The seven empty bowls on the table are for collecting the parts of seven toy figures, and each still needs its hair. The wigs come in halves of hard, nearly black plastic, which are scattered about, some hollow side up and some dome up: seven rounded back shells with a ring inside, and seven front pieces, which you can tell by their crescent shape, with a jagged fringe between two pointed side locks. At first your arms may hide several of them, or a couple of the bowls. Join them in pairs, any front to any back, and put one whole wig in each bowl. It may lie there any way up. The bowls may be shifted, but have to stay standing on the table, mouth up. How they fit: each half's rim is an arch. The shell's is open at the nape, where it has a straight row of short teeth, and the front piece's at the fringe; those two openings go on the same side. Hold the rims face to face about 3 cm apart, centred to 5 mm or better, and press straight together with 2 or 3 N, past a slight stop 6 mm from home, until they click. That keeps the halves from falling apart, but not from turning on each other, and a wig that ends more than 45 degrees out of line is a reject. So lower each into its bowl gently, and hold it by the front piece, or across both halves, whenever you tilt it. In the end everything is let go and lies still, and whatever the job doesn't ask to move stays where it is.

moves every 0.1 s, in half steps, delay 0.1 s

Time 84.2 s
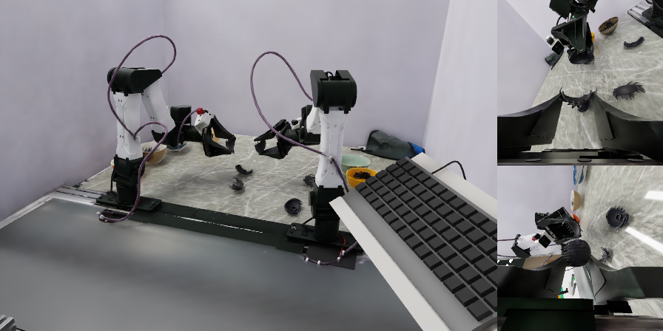C523 R511610557416525548532594508050 L488611565598502480482555418061

R464458514575458502500 L509462495522512487500
R469458511569464503500 L508470498515508491500
R474458506564468502500 L506474499512506493500
R475460505559470502500 L507476500510506494500
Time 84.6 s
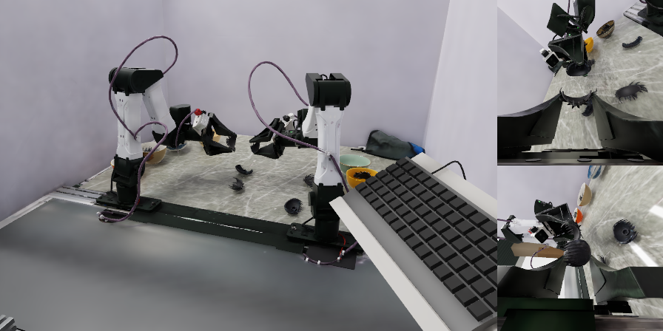C523 R506611559409514539528591532050 L489609563597499476482561423061

R475464505557470501500 L507478503510504494500
R479466503549474501500 L507480503506504494500
R482468501544478499500 L504488502
R485470498539480500500 L501494502
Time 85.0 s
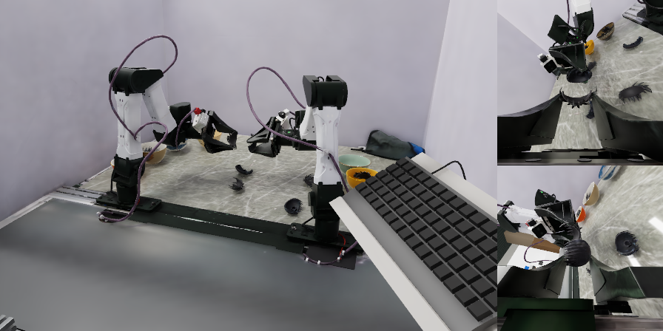C523 R504610561406508533524585546050 L489606564596498474482566427061

R488468500535484500500
R490470499531486500500 L500506500
R492472498526488501500 L500506500
R492472498525488499500 L498506501
